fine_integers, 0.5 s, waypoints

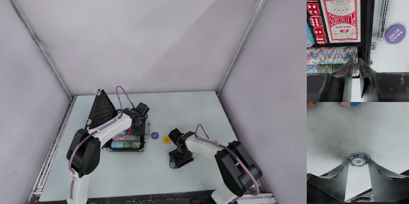R 210 -147 13, 0 0 -100, -91 -41 1, 39. L 370 47 68, 33 -5 -94, -5 -100 3, 10. Camera -79 -14 869, 66 -3 -75, -5 -100 0
20984,-14718,1313,26337,-17030,-17,3919,36984,4697,6828,30549,-675,5279,1046

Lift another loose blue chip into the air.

24028,-13859,5313,27226,-17600,-1555,2839,36415,3221,10328,29313,290,5773,1072
